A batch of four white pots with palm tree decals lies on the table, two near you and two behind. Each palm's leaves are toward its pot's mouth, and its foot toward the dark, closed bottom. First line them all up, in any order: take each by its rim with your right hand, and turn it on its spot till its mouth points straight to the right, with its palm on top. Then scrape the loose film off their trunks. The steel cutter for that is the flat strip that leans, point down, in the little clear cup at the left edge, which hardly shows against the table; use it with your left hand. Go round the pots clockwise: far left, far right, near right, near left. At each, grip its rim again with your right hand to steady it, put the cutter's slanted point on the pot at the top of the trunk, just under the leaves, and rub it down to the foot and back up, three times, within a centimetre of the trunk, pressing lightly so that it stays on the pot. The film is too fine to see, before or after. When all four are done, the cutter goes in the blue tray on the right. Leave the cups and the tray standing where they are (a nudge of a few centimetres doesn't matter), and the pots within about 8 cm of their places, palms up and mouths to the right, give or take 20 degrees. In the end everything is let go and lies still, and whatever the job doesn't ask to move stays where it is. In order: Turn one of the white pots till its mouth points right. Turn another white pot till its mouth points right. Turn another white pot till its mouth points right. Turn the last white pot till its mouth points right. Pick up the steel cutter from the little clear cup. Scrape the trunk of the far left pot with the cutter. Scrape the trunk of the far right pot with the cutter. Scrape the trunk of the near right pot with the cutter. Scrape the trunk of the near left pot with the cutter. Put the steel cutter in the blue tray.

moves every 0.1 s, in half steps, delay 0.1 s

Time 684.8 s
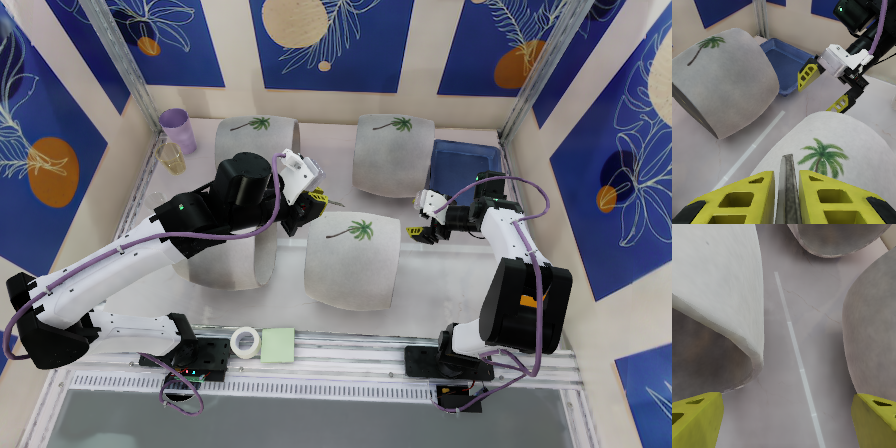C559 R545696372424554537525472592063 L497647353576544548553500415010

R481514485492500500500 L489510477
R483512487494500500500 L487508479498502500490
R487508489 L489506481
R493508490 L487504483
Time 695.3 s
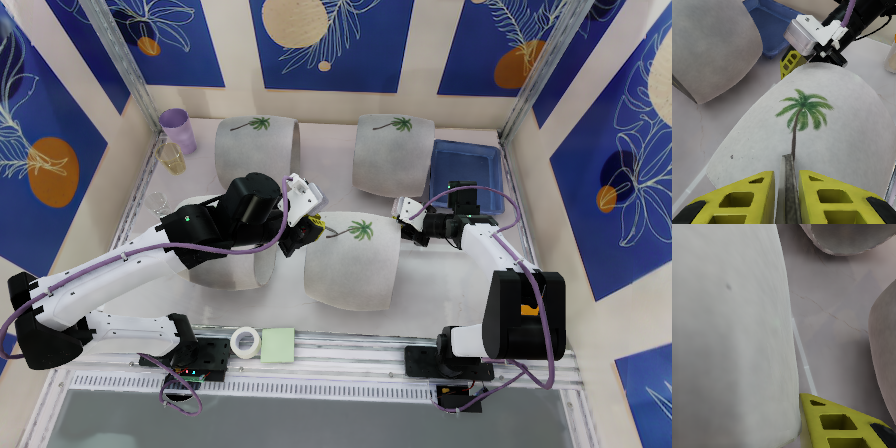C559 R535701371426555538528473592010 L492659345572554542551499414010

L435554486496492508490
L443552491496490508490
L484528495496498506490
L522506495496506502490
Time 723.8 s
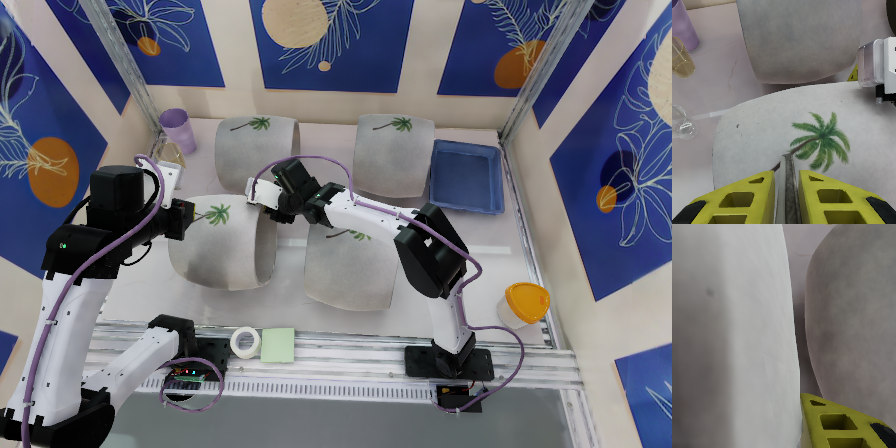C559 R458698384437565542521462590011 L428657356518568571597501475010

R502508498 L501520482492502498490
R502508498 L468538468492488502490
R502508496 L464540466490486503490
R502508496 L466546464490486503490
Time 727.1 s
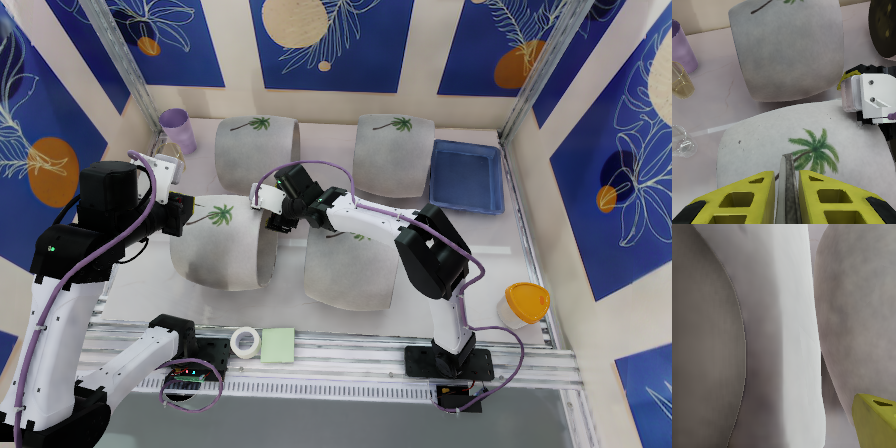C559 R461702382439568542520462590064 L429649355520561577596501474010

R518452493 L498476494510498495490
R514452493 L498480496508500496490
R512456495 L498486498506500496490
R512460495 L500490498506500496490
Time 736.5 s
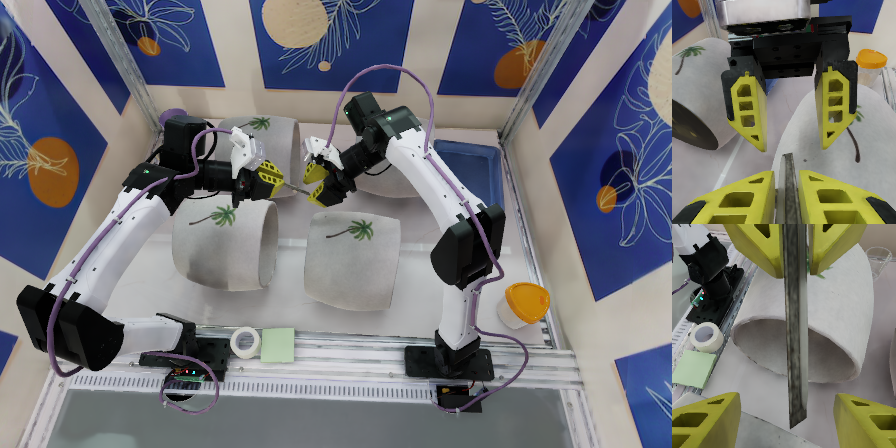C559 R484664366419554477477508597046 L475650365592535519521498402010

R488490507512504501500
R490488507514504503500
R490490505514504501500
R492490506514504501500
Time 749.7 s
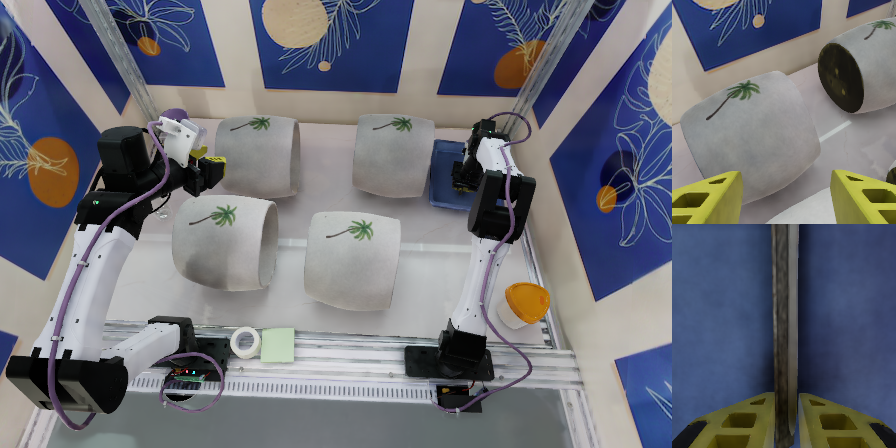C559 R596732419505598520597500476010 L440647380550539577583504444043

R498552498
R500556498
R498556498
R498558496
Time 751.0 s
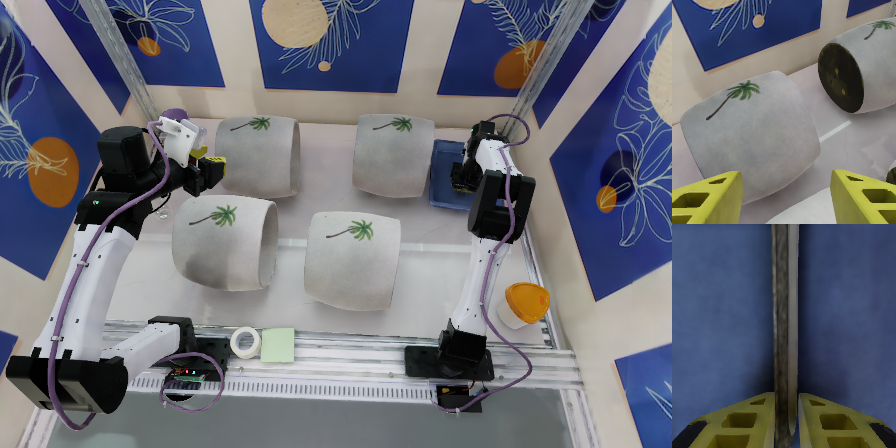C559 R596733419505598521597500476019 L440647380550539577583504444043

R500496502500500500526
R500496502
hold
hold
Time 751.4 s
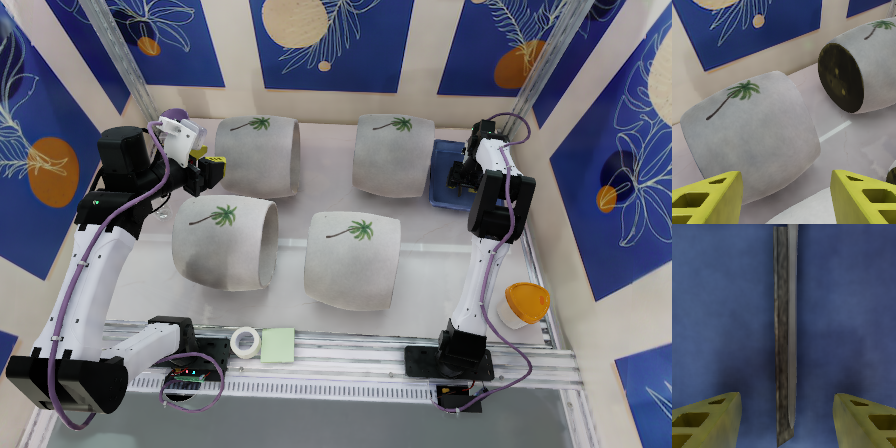C559 R597732419505598521597500476045 L440647380550539577583504444043

hold
hold
hold
hold
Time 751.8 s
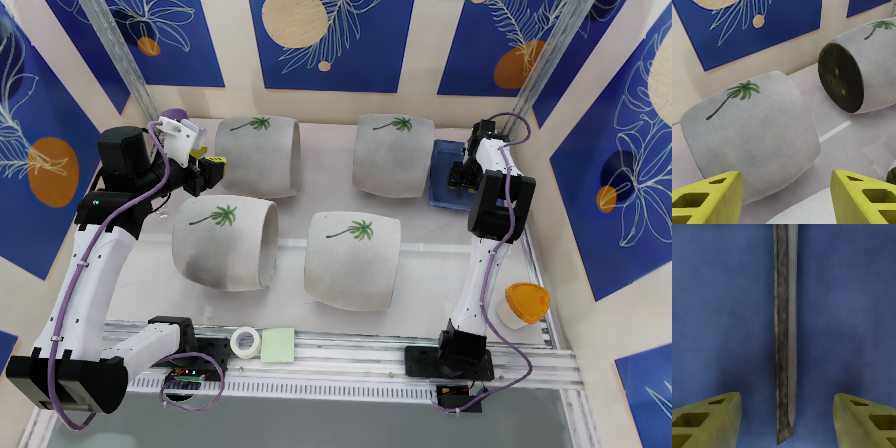C559 R597732419505598521597500476045 L440647380550539577583504444043

hold
R500492496500500500515
R500484494500500500515
R499456488500500500508
R499428482
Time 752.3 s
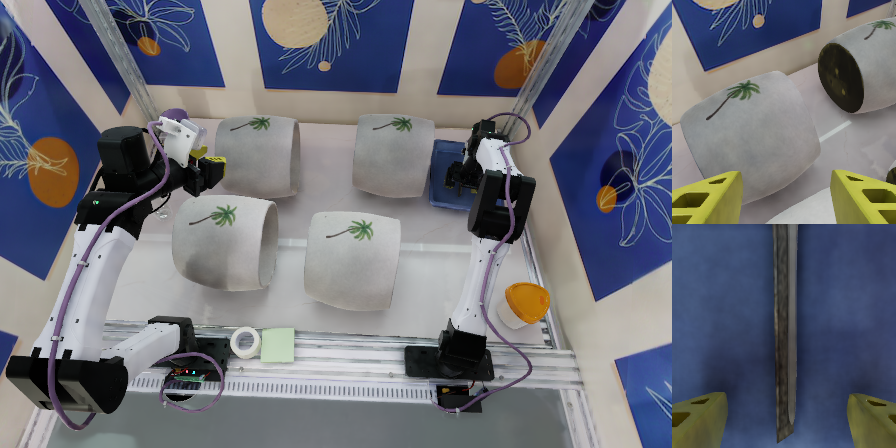C559 R596732418505598520597500476059 L440647380550539577583504444043

R501390476
R500360474506500498500
R502342470508500498500
R502344464506500498500
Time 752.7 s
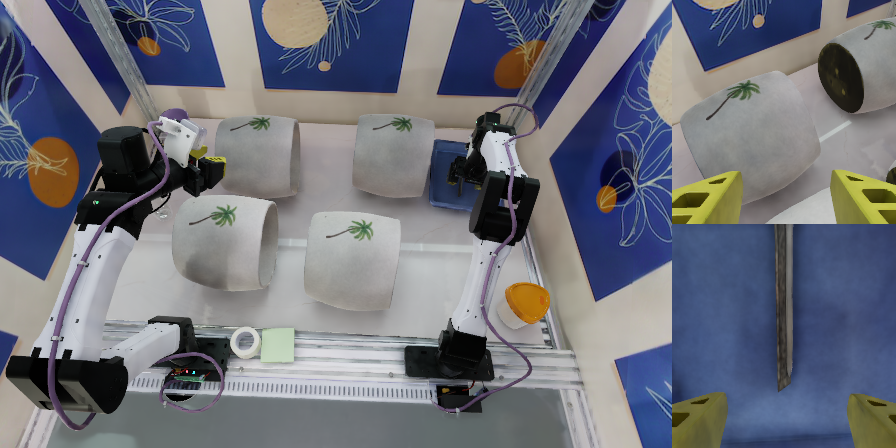C559 R596717416505598521597500475059 L440647380550539577583504444043

R500366458
R497386456
R496418458
R496438462
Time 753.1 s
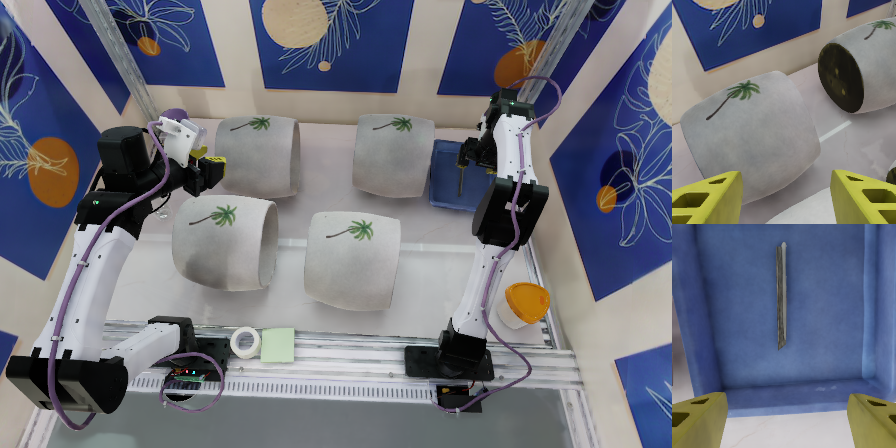C559 R596699413505597523597501475059 L440647380550539577583504444043

R498462470
R501472478
R501478486
R501480490
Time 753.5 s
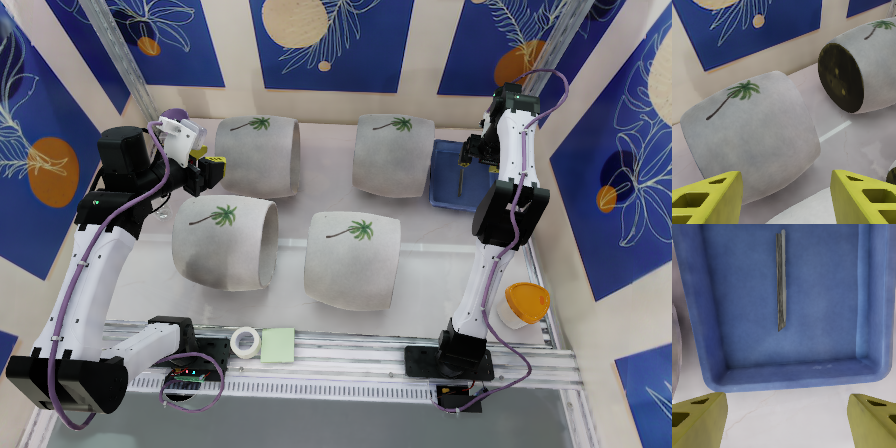C559 R596697411505598520597501475059 L440647380550539577583504444043

R502480492
R502480494
R504480494
R502482496
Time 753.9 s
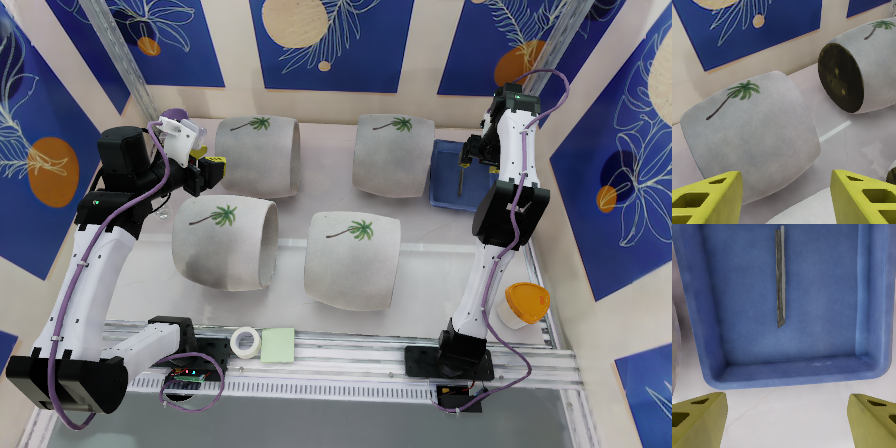C559 R596695410505598521597501475059 L440647380550539577583504444043

R502490496
hold
R500508498
R500510498
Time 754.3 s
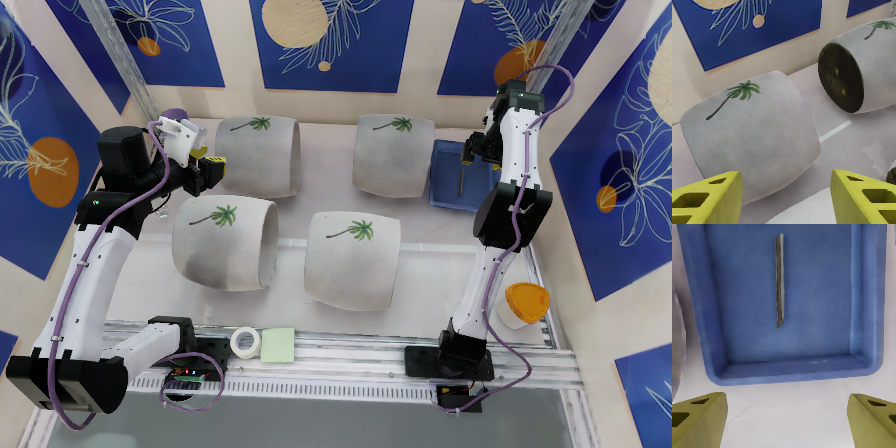C559 R596693410505597522597500475059 L440647380550539577583504444043

R500510498
R500508500
R500506502
R500504502
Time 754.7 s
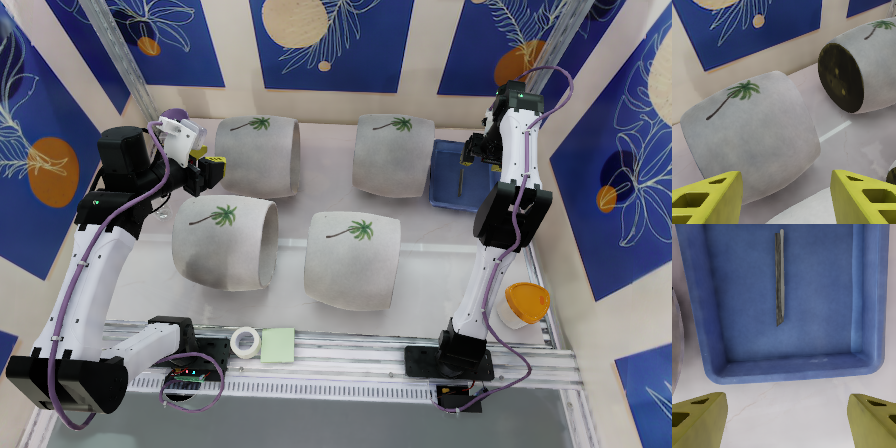C559 R596694410505598521597500475059 L440647380550539577583504444043

R500504502
R500504502
hold
hold
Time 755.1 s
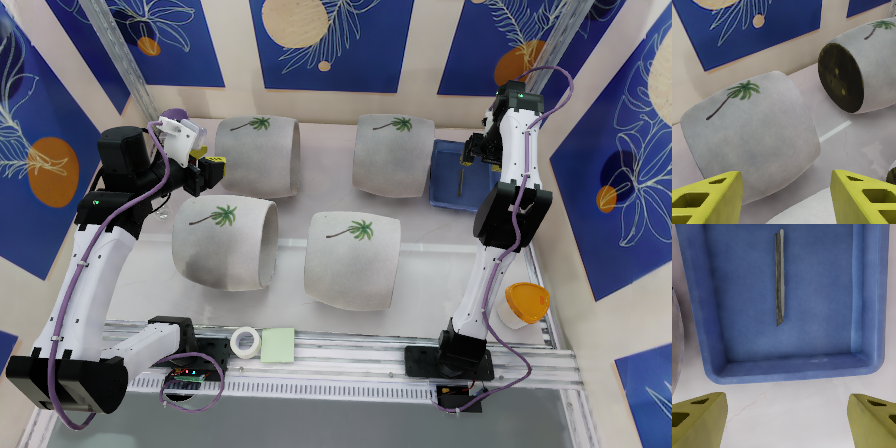C559 R596694410505598521597500475059 L440647380550539577583504444043

hold
hold
hold
hold
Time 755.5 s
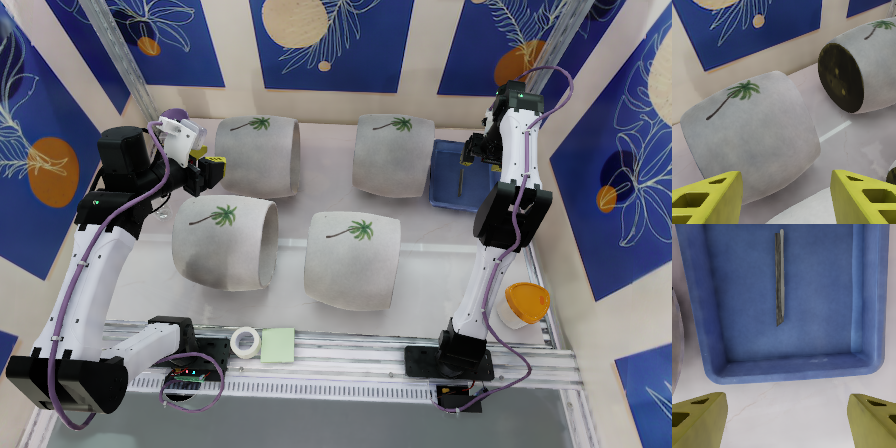C559 R596694410505598521597500475059 L440647380550539577583504444043

hold
hold
hold
hold
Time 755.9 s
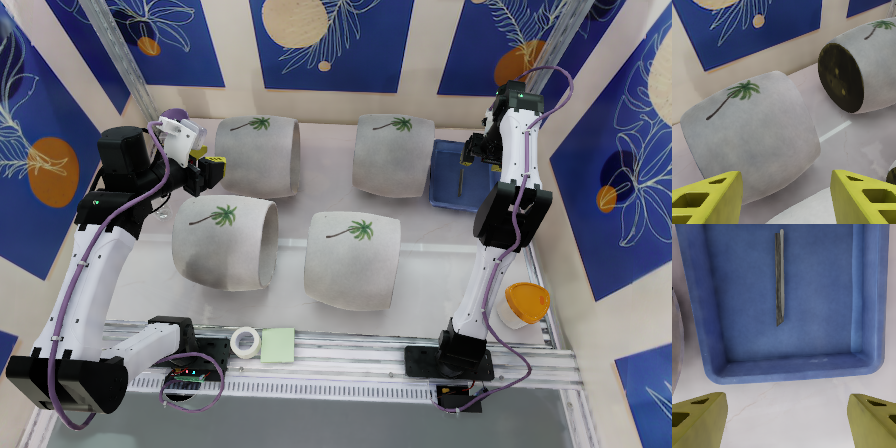C559 R596694410505598521597500475059 L440647380550539577583504444043

done
